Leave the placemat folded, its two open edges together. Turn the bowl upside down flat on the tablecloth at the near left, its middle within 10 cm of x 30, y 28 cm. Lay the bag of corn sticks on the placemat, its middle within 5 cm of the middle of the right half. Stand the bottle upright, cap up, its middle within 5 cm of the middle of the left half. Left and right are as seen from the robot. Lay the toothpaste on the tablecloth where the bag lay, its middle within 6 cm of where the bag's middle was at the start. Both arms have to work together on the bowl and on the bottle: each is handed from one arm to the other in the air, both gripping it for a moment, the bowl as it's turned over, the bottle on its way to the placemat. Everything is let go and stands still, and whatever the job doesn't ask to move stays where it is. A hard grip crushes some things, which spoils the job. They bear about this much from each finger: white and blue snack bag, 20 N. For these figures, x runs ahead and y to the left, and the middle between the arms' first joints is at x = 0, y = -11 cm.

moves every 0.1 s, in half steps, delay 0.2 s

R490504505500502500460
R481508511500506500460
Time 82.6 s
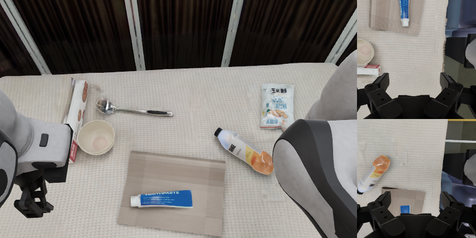C560 R560648298499600494504494400085e568560184 L438646293500600498505498400085e442561175

R456520525498512500460
R434530538498518502473
R432534540496518504488
R425540546492520504500
R423542550492522504500
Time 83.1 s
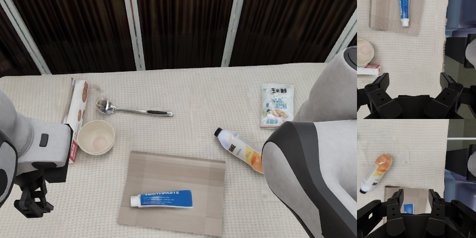C560 R555649300500600496500496400042e567559186 L438646293500600498505498400085e442561175

R417544555492524504500
R431538548492520504500
R429538548492520504500
R427538550492522506500
R417540553494524506500
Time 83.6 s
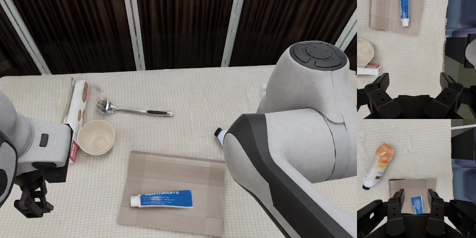C560 R543655307499600495488494401040e565555198 L438646293500600498505498400085e442561175

R429536544494520504500
R427538546494520504500
R423540548494522504500
R417542551494524506500
R429536544494520506500
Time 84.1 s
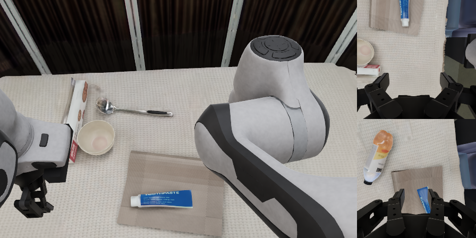C560 R531660314497600493477493403040e562553211 L438646293500600498505498400085e442561175

R427540544492520506500
R423542548492522506500
R415544551494524506500
R427538544494520504500
R423540546494520504500
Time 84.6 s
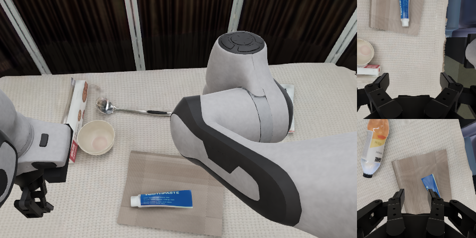C560 R519665322495600492466491406040e560553224 L438646293500600498505498400085e442561175

R423542548494522504500
R417544553494524504500
R433540546494518502500
R431542548494518502500
R429544552496520500500
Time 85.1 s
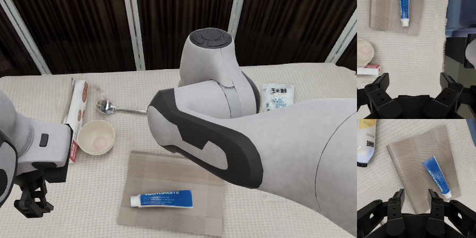C560 R506670328492599491454488412040e557555237 L438646293500600498505498400085e442561175

R423546556496522498500
R435542546496518498500
R433544548496518498500
R431546552496520500500
R424548558498522500500
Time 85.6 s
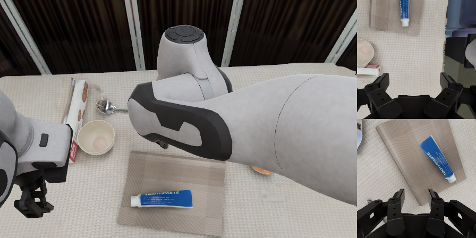C560 R493675335489599490445485418040e553559249 L438646293500600498505498400085e442561175

R437542550498518498500
R435544552498518498500
R431546554496518498500
R424548560498522498500
R439544550498518498500
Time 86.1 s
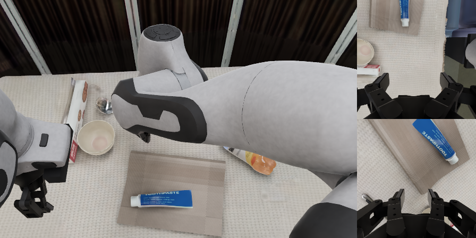C560 R481680342487599489436483425040e549565259 L438646293500600498505498400085e442561175

R437546552498518498500
R435548554496520498500
R426550560496522496500
R441544551498518496500
R441544547496516496500
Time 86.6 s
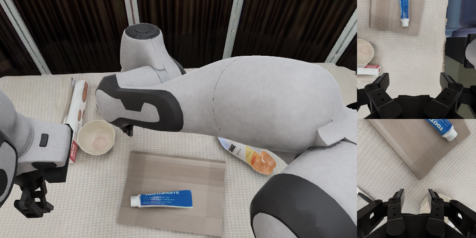C560 R468686350484598490427481435040e543574269 L438646293500600498505498400085e442561175

R449542543496514496500
R453536541496514494500
R460532538496514494500
R466530532496512494500
R479526525498508494500
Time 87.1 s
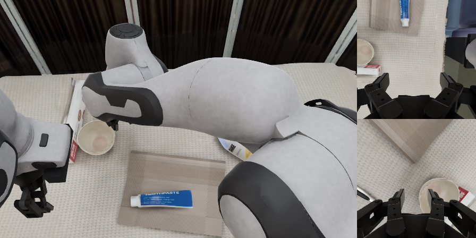C560 R458691355482598490422480441040e537582275 L438646293500600498505498400085e442561175

R483524521498506494500
R487522519498506494500
R487520519498506494500
R487520517498506494500
R487522517498506494500
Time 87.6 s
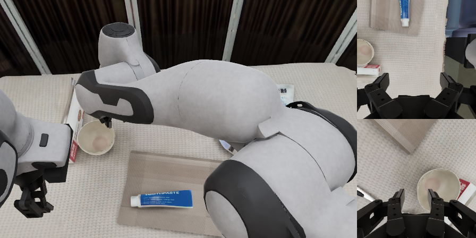C560 R453693359481598490419479445040e534588278 L438646293500600498505498400085e442561175

R487522517498506494500
R491520514498506494500
R495520512498504494500
R499518510498502494500
R504516508498502494500
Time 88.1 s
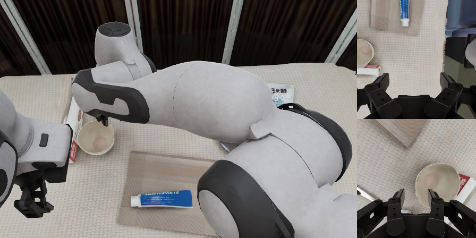C560 R450694360481598490418478447040e532590279 L438646293500600498505498400085e442561175

R504514506498502494500
R504514506498502494500
R502512506
R500510504
R500506502
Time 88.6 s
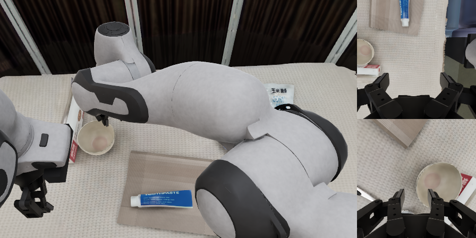C560 R450695361482598489417479448040e532592280 L438646293500600498505498400085e442561175

hold
hold
R502496500
R502496500
R502496498
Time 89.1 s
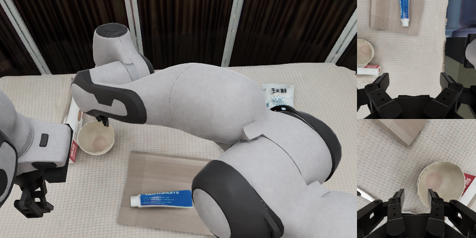C560 R450697362483598489417480448040e531593280 L438646293500600498505498400085e442561175

hold
hold
hold
hold
hold
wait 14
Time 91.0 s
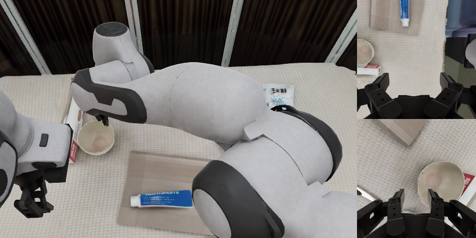C560 R450696361483598489417480448040e531593280 L438646293500600498505498400085e442561175

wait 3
R496508500
R490516499
R484530497
R478544497
R474562496
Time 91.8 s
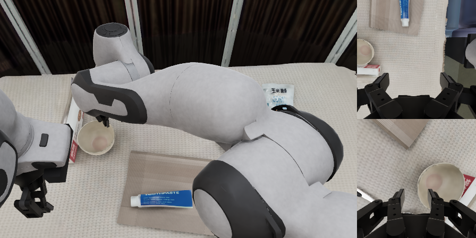C560 R451696361484598489417480448040e531593280 L438646293500600498505498400085e442561175

R470580498
R472580502
R474576504
R479554511
R481532515
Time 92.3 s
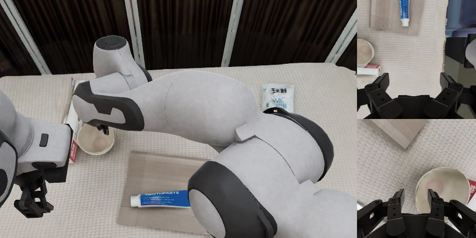C560 R449705358484598487417480448040e529596281 L438646293500600498505498400085e442561175

R483516517506502500460
R483510519506500500460
R485508519506500500461
R485510517506500500476
R487510515504500500492
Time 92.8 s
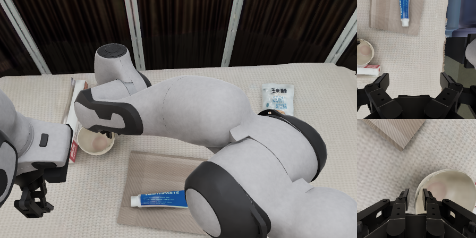C560 R448709357484598488417480448008e528598282 L438646293500600498505498400085e442561175

R489514511502502500494
R491514512502502500494
R494514508500502500494
R498512506
R500512502
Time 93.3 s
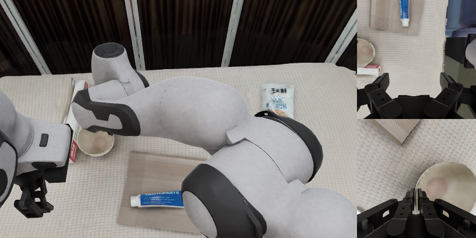C560 R447709359484598490417481448006e527599282 L438646293500600498505498400085e442561175

R500510500
R500510500
R500510500
R502510500
R502510498
R502510498
R502504498
R502500498
R502476498
R502454498
R506426494
R513400489
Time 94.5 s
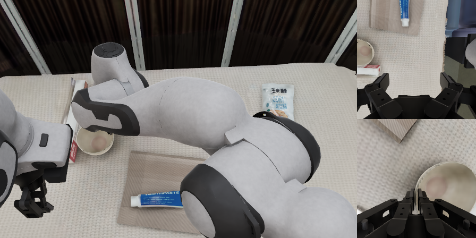C560 R446709360483598490417481449006e527599282 L438646293500600498505498400085e442561175

R517404481496500498494
R536404464494506502494 L500500500500500500489
R555410449492512504494 L500500500500500500489
R562430440490512503494 L500500500500500500489
R575438424487516509494 L504502502500500494500
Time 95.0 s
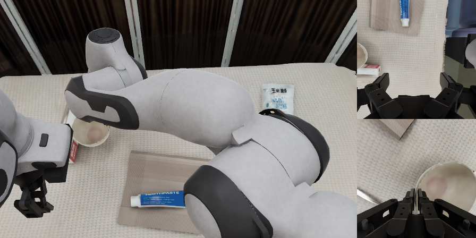C560 R446697362482598493416481450006e529595280 L438646293500600498505498400080e442561175

R581444413487518515494 L508502506501500490500
R588448405487522519494 L512504509501500486500
R575456412489516515494 L514504509501500486500
R579456411489514519494 L521508515501502480500
R578454406488516525494 L529510522502502472500
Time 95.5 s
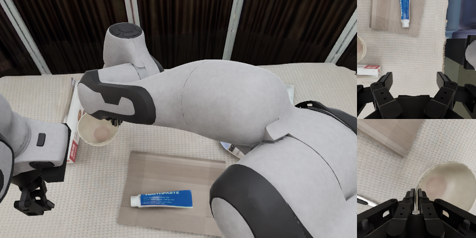C560 R456690356476597491412475461006e536582274 L438646293502600499506498400074e442561175

R578456406488516529494 L531514526502502468500
R590454405488518533494 L536518532500502460500
R594452401488518537494 L540522536501502452500
R577460416492514530494 L534518532500502462500
R575464420492514532494 L534518536500502460500
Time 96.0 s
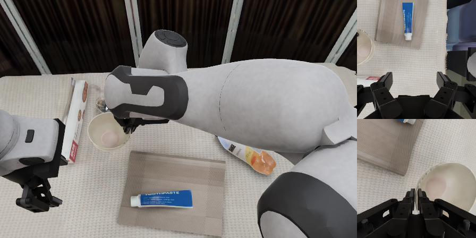C560 R466684346459590487413457474006e547571266 L442647295519598501506500400074e439560177

R567464420494514538494 L538516540501502456500
R561466421493514546494 L545516547503502448500
R565468422493512548494 L543520549501502446500
R563468424491510550494 L541522551501500446500
R556464429491510552494 L541524551501500446500
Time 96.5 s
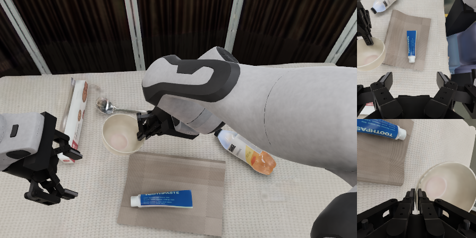C560 R478679337434575488427433487006e556563258 L450649300550587502505500400074e433557186

R546464435493510554494 L541522553501500446500
R540464440495510556494 L541522551501502446500
R533466446497508558494 L541520549501502446500
R529466452499508558494 L539520548501502448500
R524468459499510558494 L537522548501502448500
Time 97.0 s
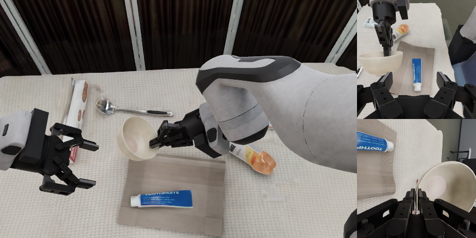C560 R485676331415552488448415495006e562561256 L457651306575566505506500400074e428554199

R520474465498510560494 L537524550503502448500
R516478471498510562494 L537526552503502448500
R513480477498510562494 L535528552503502450500
R511484485499510548494 L523528543502502466500
R509482490501510544494 L520530539502502470500
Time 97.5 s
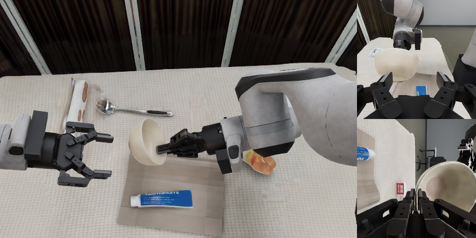C560 R489673325403521489478402500006e567564261 L465652312594535506506500400074e430553219

R504478494502508540494 L518522535502502474500
R502470498504508538494 L516514533504500472500
R502470504504508534494 L512514529503500476500
R502472506504510532494 L510514527503500478500
R504472508504510532494 L509514525503498478500
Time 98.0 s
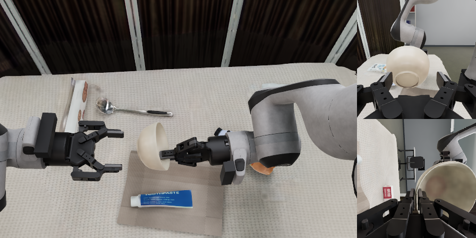C560 R491674322401500490499400503006e573570270 L470655317599516504505499400074e436557239

R504472506502510532494 L509512525503498478500
R506474508502510528494 L507512522503498482500
R506474508503510524494 L503512518503498486500
R505474510505510520494 L501510518503498490500
R504472508505510516494 L499506514502498492500
